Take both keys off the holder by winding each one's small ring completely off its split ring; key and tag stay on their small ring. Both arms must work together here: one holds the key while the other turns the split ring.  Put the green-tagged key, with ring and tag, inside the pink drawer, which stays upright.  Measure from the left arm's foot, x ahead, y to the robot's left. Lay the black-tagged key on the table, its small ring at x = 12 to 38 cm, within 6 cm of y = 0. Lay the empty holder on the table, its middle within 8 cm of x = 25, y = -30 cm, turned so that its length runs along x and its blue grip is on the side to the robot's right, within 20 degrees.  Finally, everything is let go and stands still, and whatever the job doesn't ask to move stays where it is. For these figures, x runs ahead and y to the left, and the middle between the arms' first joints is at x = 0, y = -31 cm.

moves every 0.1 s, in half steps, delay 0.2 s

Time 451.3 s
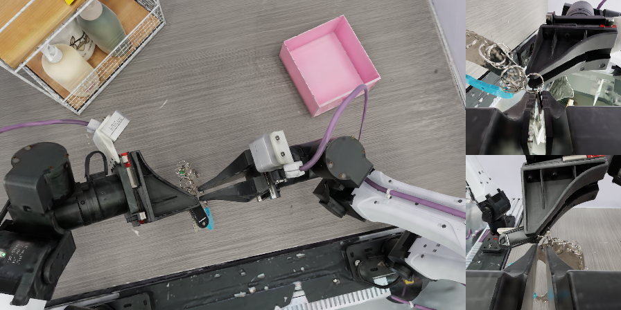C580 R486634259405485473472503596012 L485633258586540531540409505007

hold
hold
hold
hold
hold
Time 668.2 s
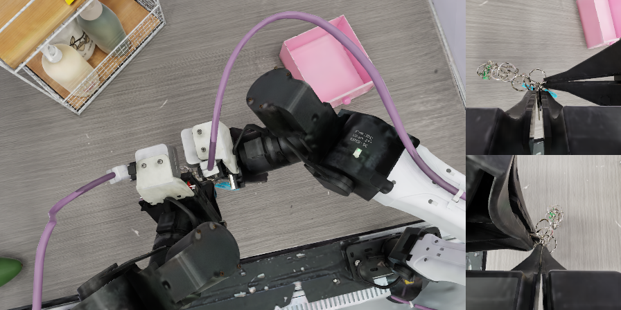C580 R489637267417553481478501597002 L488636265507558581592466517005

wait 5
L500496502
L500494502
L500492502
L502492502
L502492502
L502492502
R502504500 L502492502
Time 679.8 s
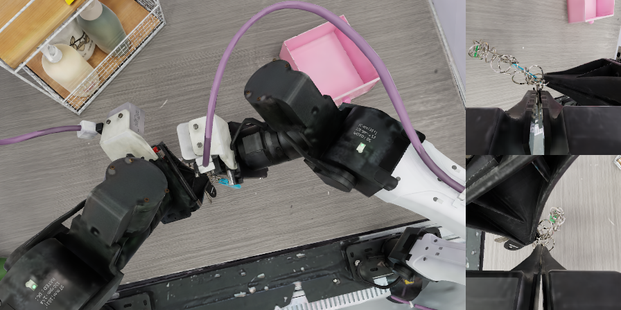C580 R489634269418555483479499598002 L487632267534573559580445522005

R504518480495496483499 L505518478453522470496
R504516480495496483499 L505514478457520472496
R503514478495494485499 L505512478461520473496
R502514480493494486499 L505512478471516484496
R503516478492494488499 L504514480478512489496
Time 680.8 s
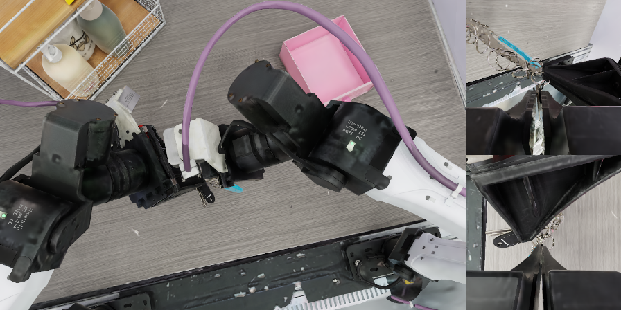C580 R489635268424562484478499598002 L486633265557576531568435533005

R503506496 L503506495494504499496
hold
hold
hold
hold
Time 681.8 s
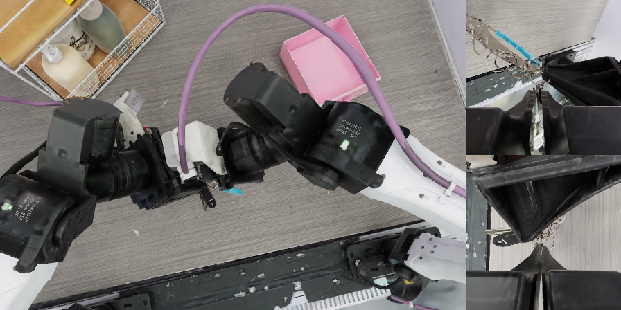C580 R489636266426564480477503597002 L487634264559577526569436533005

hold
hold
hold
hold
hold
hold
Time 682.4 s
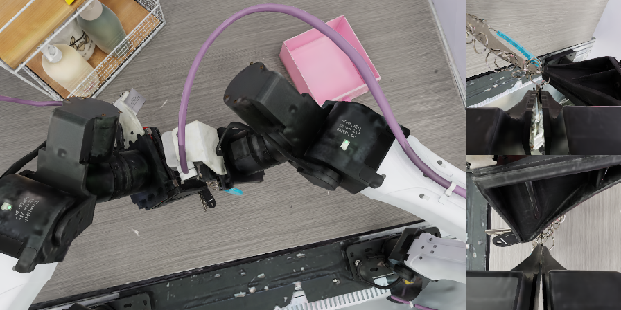C580 R489636266426564481477503597002 L487634264559577526569436533005

hold
hold
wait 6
R500500500500500502514
R500500500500500502511
R500500500500500500509
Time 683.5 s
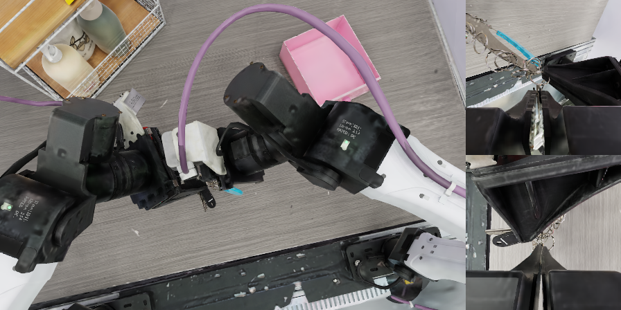C580 R489636266426564481477503597002 L487634264559577526569436533005

L498504500
L496506499
R499498496 L496506499
R499500496 L498506500
R499498496 L498506500
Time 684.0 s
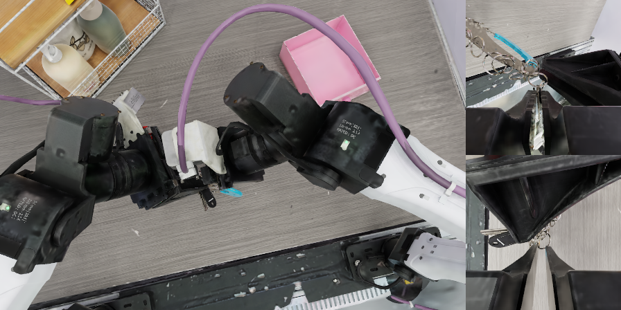C580 R489637267426565482478502598012 L487633264559576526569435533005

R499498496 L498506500
R499498496 L498506500
L498506500
R499498496 L498506500
L498506500
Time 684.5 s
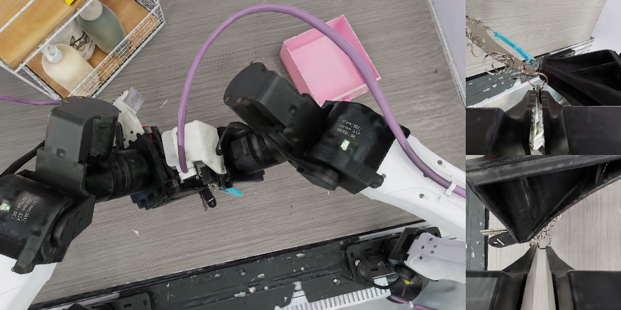C580 R489637267426565482478502597012 L487633264559576526569435533005

L498506500
L498506500
L498506500
L498504502
hold
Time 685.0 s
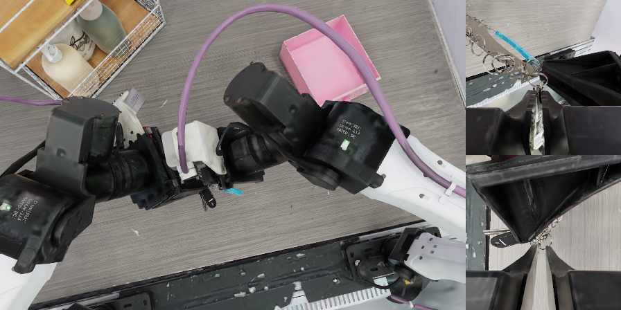C580 R489636267426564481477502597012 L487634264559576526569435533005

hold
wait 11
R500500500498500510500
R500500500496500518500
R500500500494500527500
R498490500495500536500
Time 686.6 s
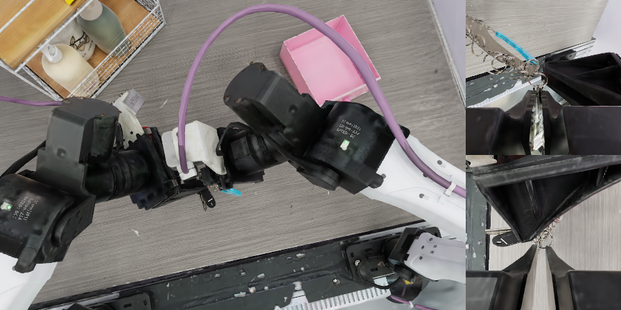C580 R489637266425563480477503597012 L487634264559577526569436533005

R494478501493502543500
R488472499494500550500
R486470499491500551500
R485466501493498554500
R485464501492498556500
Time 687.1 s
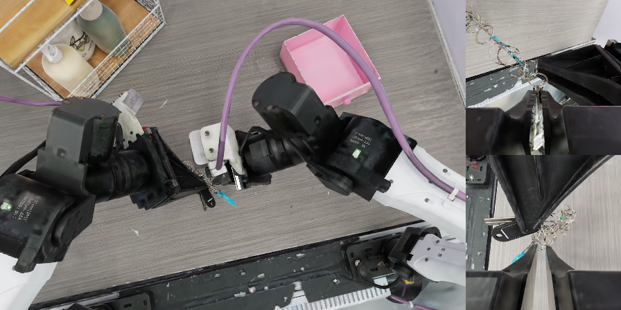C580 R491640265416549478477504597012 L487634264559577526569436533005

R487462501492498556500
R489460502495498554500
R489456502495498552500
R491454502498498549500
R494456501497498544500
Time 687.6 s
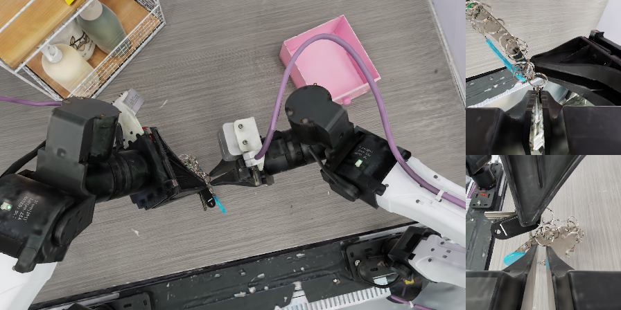C580 R490641265406524475476506597012 L487634264559577526569436533005

R495464503499500533500
R497476504497500522500
R497484504499502512500
R499492506498504508500
R501504506
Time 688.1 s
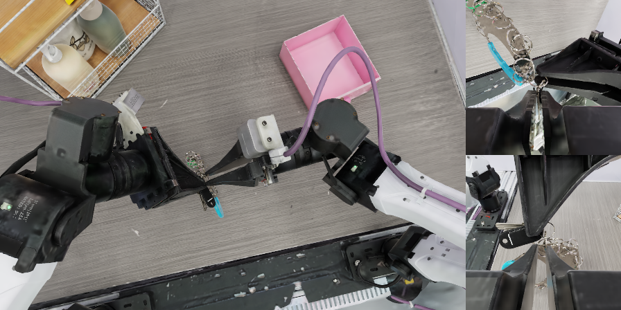C580 R489636265404505473473502596012 L487634264559577526569436533005

R503510507496504499500
R501510506496504499500
R501506506
R501504504
hold
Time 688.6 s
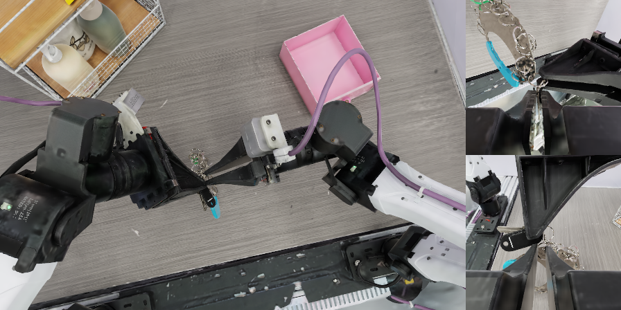C580 R489635265404502473473501596012 L487634264559577526569436533005

hold
hold
hold
hold
hold
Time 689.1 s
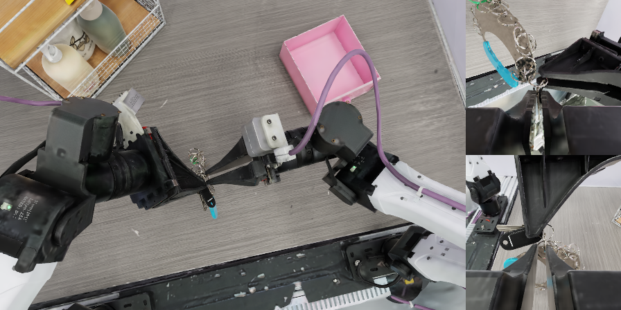C580 R489635265404502474474502596012 L487634264559577526569436533005

hold
hold
hold
hold
hold
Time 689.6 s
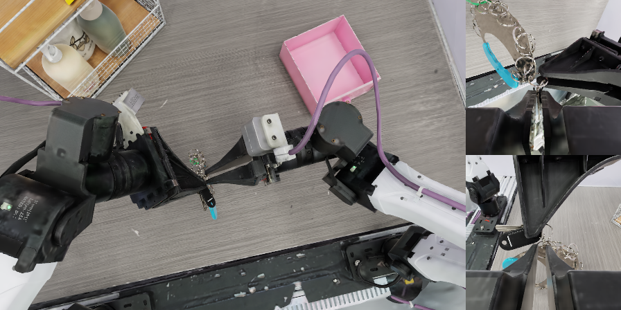C580 R489635265403502474474502597012 L487634264559577526569436533005

hold
hold
hold
hold
hold
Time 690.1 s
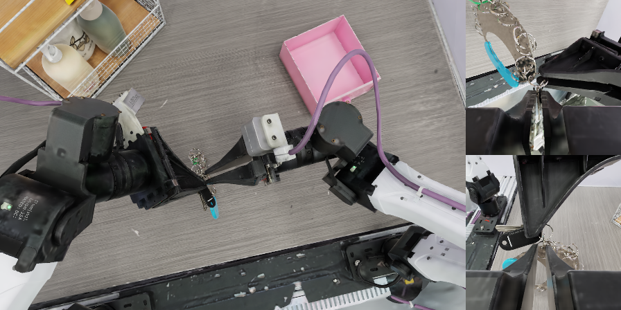C580 R489635265403502474474502597012 L487634264559577526569436533005

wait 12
R500500500
R500498502
hold
R500496502
R498496502
R498496502
R498494502
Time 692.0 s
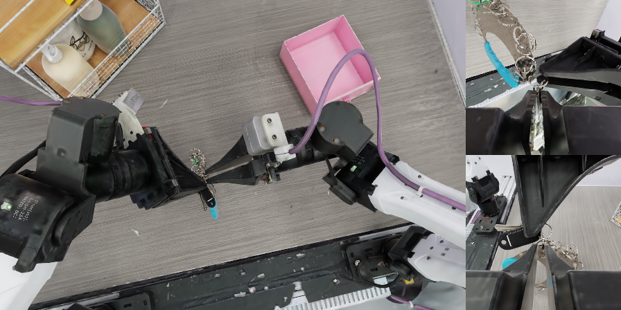C580 R489635266403502474474502597012 L487634264559577526569436533005

R498494502
R498494502
R498494502
R498492502
R498492502
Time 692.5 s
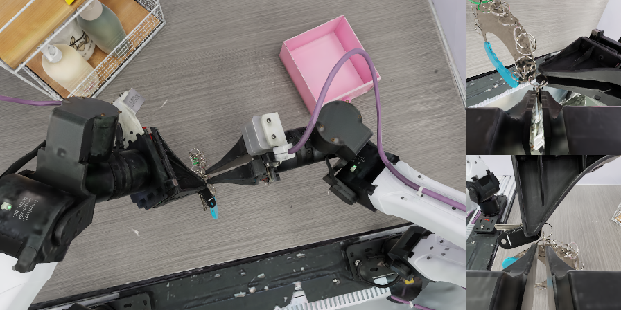C580 R489636266403503474474503597012 L487634264559577526569436533005

R498492502
R498494502
R498494502
hold
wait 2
R500502500500500500487
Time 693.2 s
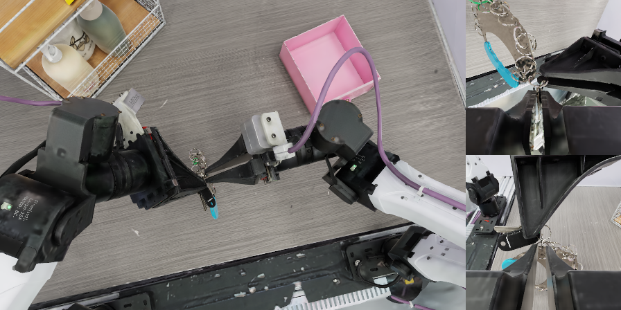C580 R489635266403502474474502597012 L487634264559577526569436533005

R500502500500500500487
R500500500500500500494
hold
hold
hold
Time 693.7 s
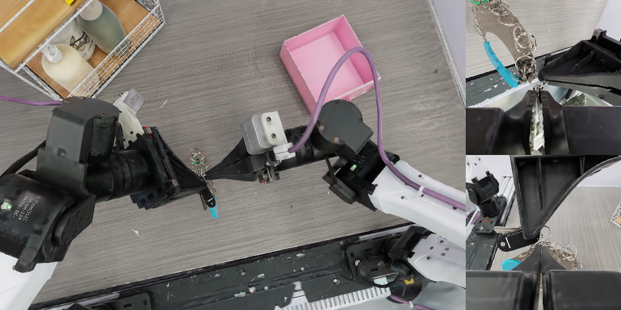C580 R489635266403502474474502597002 L487634264559577526569436533005

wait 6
R500502500502500492499 L500500500504496503496
R500500500503500484499 L500502500507492506496
R500500500505500475499 L500502500511488508496
R502500498507502469499 L500502498514484511496
R507500495509502465499 L502504492516480514496
R506504491510502461499 L501508488515478515496
R508510489511502457499 L498512491515476515496
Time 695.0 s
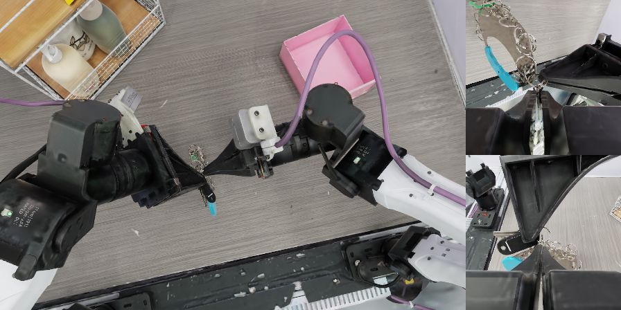C580 R488634268404512474474502597002 L487634266555577533570436532005

R509512488511502455499 L497512495517474516496
R508514489514500454499 L498514498517474516496
R506514491512500453499 L496516497517472518496
R506516493512500453499 L494518499517472518496
R506516493513500456499 L496518499517474516496
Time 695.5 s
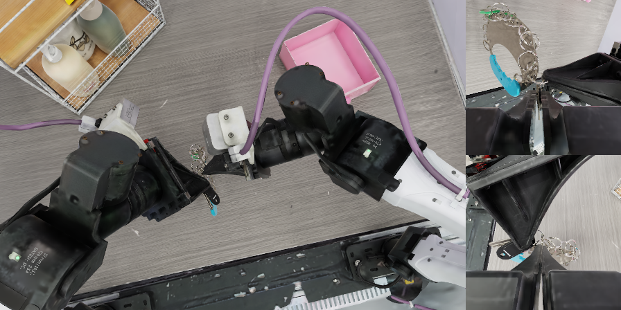C580 R488633267410536477476502597002 L487634264544577547572439532005

R505512495513498460499 L496514501518474514496
R505510495514498462499 L494512501518476514496
R505506497513498468499 L493510503518476512496
R507506497512498470499 L494508501516478512496
R505504497508500479499 L492506500513482507496
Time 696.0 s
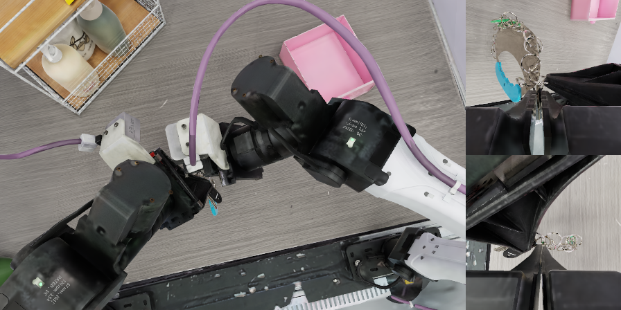C580 R488634267422559479476503597002 L488635264531575558574443535005

R504502499507500487499 L490506500509486504496
R502504498505500495499 L490506500505490503496
L490506498504492503496
L489506496504492503496
L491506496504494503496
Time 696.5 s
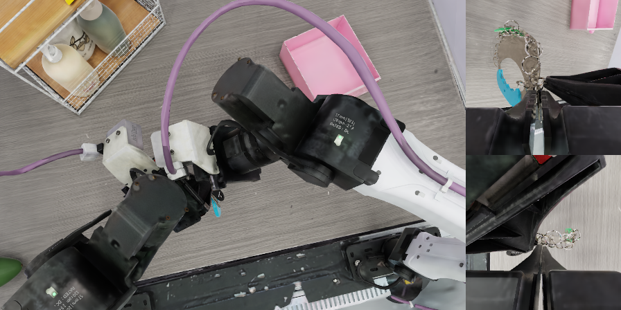C580 R489634267429568481476503597002 L488636264526573563574443536005

L491504496
L494502499
L498502502
hold
hold
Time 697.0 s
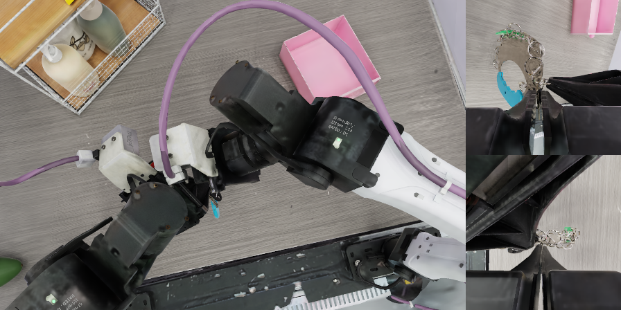C580 R488635266429568481476501597002 L487636264523572565573443537005

hold
hold
hold
hold
hold
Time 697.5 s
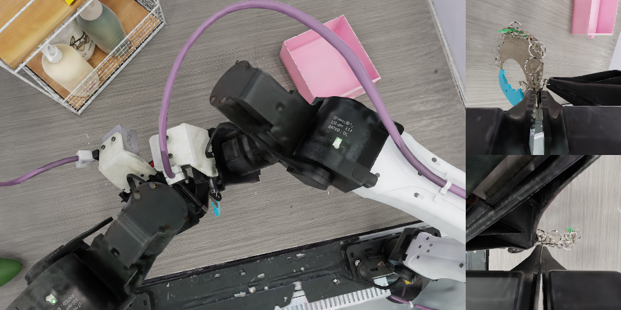C580 R488635266429568482476501597002 L487636264523572565573443537005

hold
hold
hold
hold
hold
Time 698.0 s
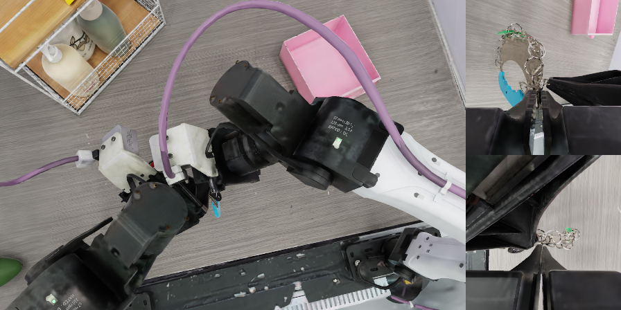C580 R488635266429568482476501597002 L487636264523572565573443537005

hold
hold
hold
hold
hold
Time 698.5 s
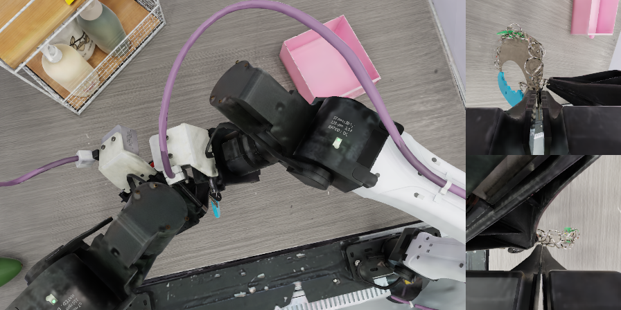C580 R488635266429568482476501597002 L487636264523572565573443537005

hold
hold
hold
hold
hold
hold
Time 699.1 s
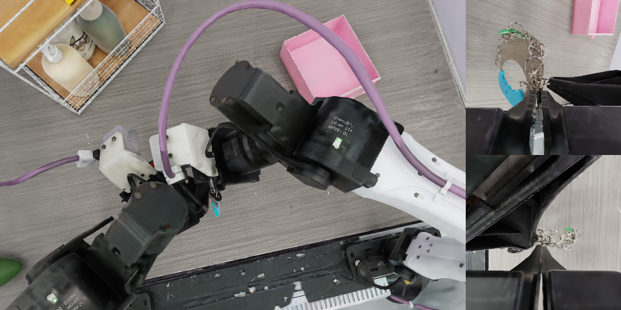C580 R488635267430569482476501597002 L487636264523572565573443537005

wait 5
R498496500
R498496502
R496496501
R493496503
R493496503
R493496503
R493496503
R493496503
R496496501
hold
hold
hold
hold
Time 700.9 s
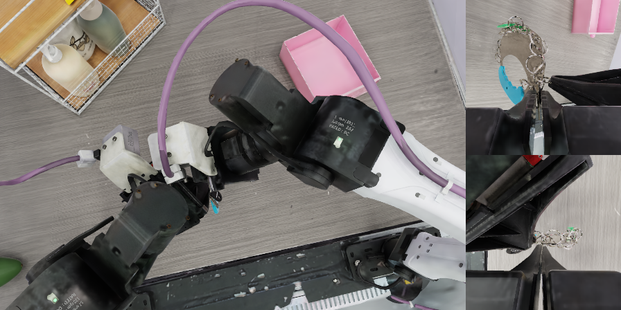C580 R488634267429568482476500597002 L487636264523572565573443537005

hold
hold
hold
hold
hold
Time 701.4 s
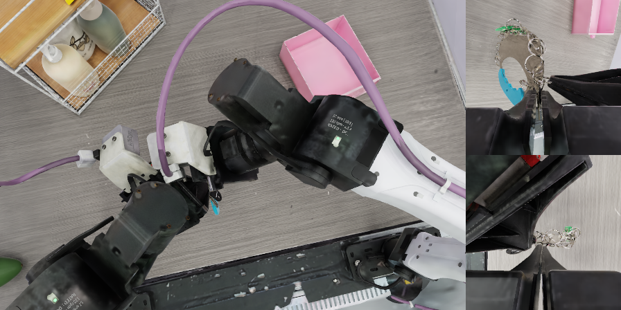C580 R488634267429568482476501597002 L487636264523572565573443537005

R500502498
R500504498
R500504498
R500506498
R500506498
R500506498
R500506498
R500506498
R500504498
R500506498
R500506498
R500506498
R500506498
R500504498
R500504498
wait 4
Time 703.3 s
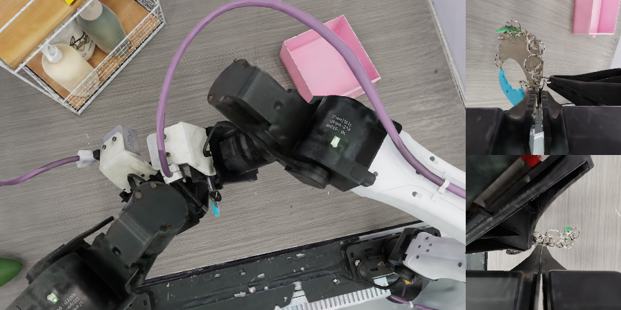C580 R487634267429568482476501597002 L487636264523573565574443537005

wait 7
R500500508502502500499 L501502496498502500496
R499500516504504499499 L504502491496504499496
R497500522506506499499 L505504487494504499496
R498500528508508500499 L505504485494506499496
R498500530510508500499 L505504485494506499496
R496500536512510501499 L508506481492506498496
R495498542514510501499 L509506477492508498496
R495498544514512501499 L509508475490508498496
R495498542514510503499 L509506477490508498496
R494498540514510503499 L509506477490508498496
R494498540514510501499 L511506478492508498496
R494498538514510501499 L511506478492508498496
R494498540514510501499 L511506478492508498496
R494498538514510503499 L509506477492508498496
R495498536514508503499 L509506477492508498496
R493498535514508503499 L508506479492508498496
R493500533512508501499 L512500480495508495496
R493502531512508501499 L516494483495508493496
R491502531512508501499 L519490486498510491496
R492504529510506500499 L523486487498510489496
R492504529510506500499 L523484487498510489496
R490506527510506500499 L527480489501510488496
R490508527510506500499 L530474492503510484496
R490508527508506500499 L530474492503510484496
R490508527508506500499 L530474492503510484496
R490508527508506500499 L530474492503510484496
